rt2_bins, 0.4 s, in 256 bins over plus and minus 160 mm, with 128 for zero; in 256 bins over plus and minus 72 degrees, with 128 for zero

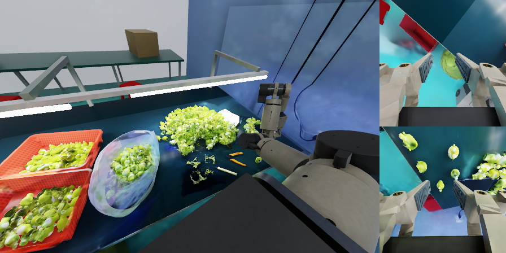R 282 -753 152, -12 -23 -97, 87 -48 0, 42. L 363 783 168, 12 23 -96, 53 -84 -14, 42. Base. Head -31 43. Camera 113 -30 678, 61 -42 -67, -53 -85 5

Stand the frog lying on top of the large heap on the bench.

1 128 128 128 128 128 128 110 128 128 128 128 128 128 110 128 128 128 128 128
